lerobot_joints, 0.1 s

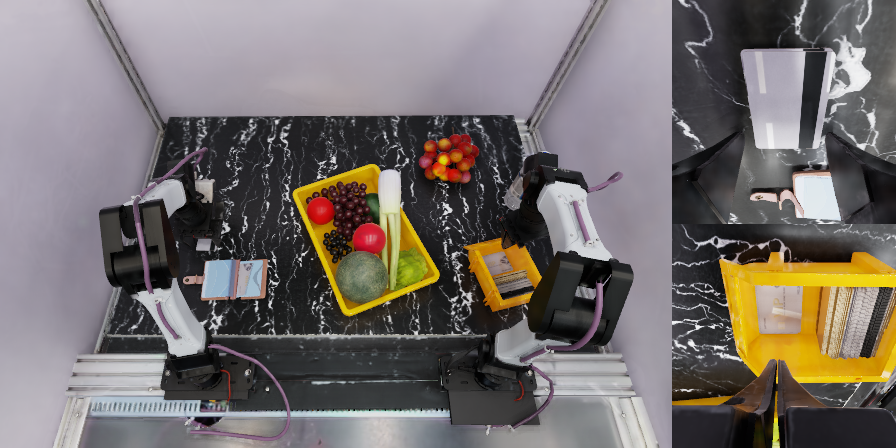R joints -13 88 69 -65 12 62, 264 -371 121, 6 -23 -97, -97 -25 0, 0. L joints 10 108 67 -39 2 11, 330 370 15, 18 0 -98, -2 -100 -1, 66. Camera -172 14 963, 50 1 -86, 0 -100 -1
{"right_j1.pos": -12.8, "right_j2.pos": 88.0, "right_j3.pos": 69.1, "right_j4.pos": -65.2, "right_j5.pos": 12.5, "right_j6.pos": 61.9, "right_grip.pos": 0, "left_j1.pos": 10.0, "left_j2.pos": 108.2, "left_j3.pos": 67.4, "left_j4.pos": -39.2, "left_j5.pos": 1.9, "left_j6.pos": 11.5, "left_grip.pos": 75}

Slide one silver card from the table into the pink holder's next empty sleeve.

{"right_j1.pos": -12.8, "right_j2.pos": 88.1, "right_j3.pos": 69.4, "right_j4.pos": -65.3, "right_j5.pos": 12.5, "right_j6.pos": 62.2, "right_grip.pos": 0, "left_j1.pos": 10.0, "left_j2.pos": 108.2, "left_j3.pos": 67.3, "left_j4.pos": -39.1, "left_j5.pos": 1.7, "left_j6.pos": 11.4, "left_grip.pos": 74}
